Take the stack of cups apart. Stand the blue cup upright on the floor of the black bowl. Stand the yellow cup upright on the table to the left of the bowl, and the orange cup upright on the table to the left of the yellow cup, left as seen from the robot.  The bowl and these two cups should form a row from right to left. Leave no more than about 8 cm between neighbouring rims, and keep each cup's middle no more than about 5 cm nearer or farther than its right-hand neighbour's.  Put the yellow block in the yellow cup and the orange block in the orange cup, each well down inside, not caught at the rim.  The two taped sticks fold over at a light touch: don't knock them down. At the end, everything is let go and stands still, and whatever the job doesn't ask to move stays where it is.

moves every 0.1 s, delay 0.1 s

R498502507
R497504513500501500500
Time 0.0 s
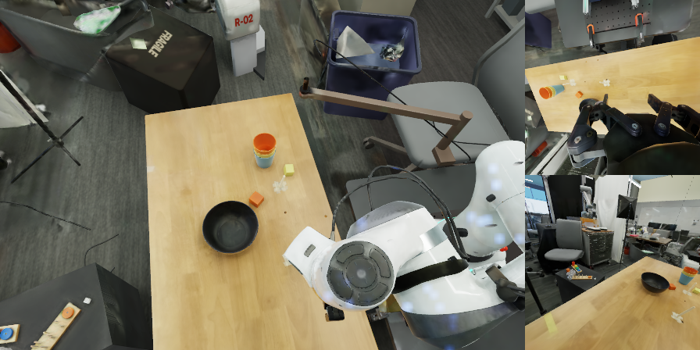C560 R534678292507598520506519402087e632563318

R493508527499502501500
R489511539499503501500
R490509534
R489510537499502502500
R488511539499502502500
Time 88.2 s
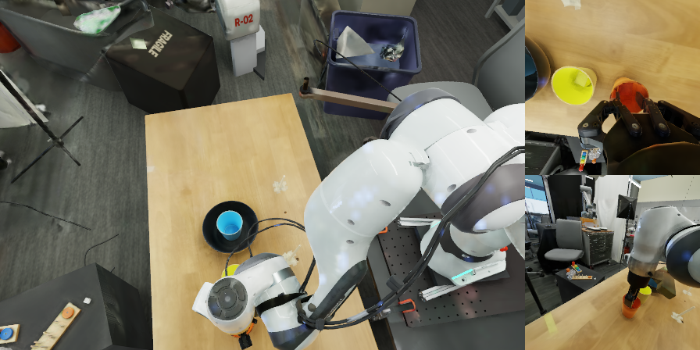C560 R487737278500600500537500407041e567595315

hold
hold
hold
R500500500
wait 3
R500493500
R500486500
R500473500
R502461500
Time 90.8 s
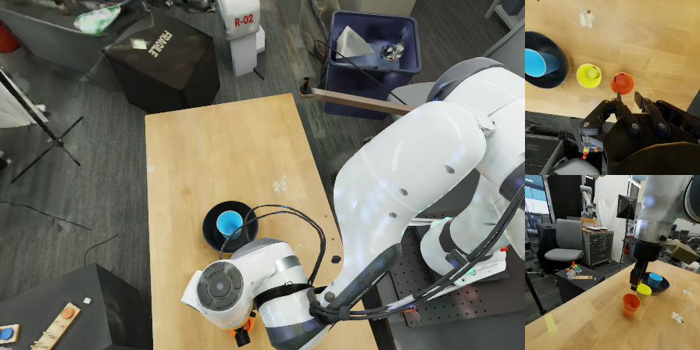C560 R486712278501600500536499407037e578583317

hold
hold
hold
hold
R499501500500500501540
R499500500500500501540
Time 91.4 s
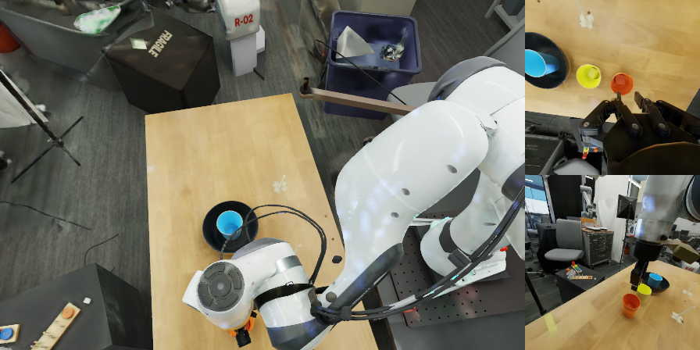C560 R487712278501600500537499407038e579582317

R499500500500500501540
R499500500500500501539
R499500500500500501530
R499500500500500501522
R498500500500500501513
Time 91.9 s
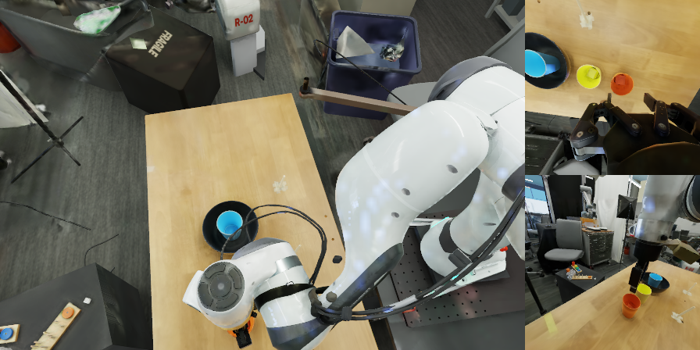C560 R487712278501600500537499407078e579582317

R498501500500500501505
hold
hold
hold
hold
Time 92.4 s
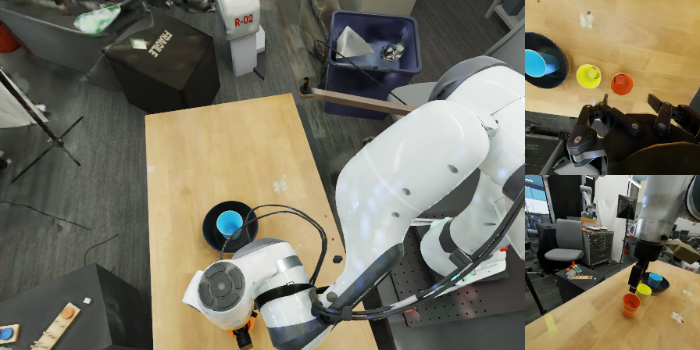C560 R487712277500600500537499407087e579582317

hold
hold
hold
hold
hold
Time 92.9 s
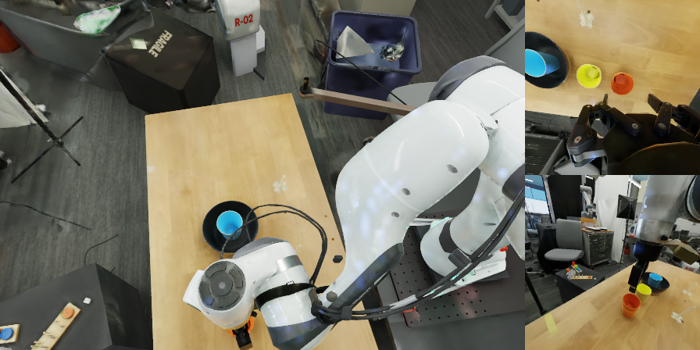C560 R487712278500600499536499407087e579582317

hold
hold
hold
hold
hold
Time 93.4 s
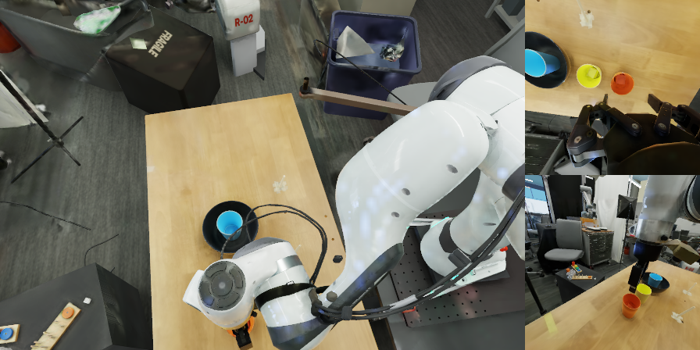C560 R487712278500600499536499407087e579582317

hold
hold
hold
hold
hold
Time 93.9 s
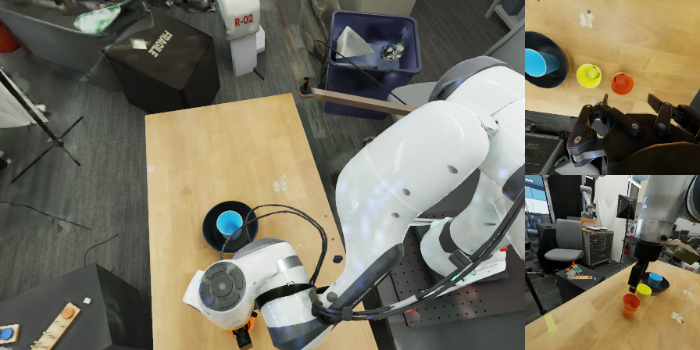C560 R487712278500600500537500407087e579582317

done
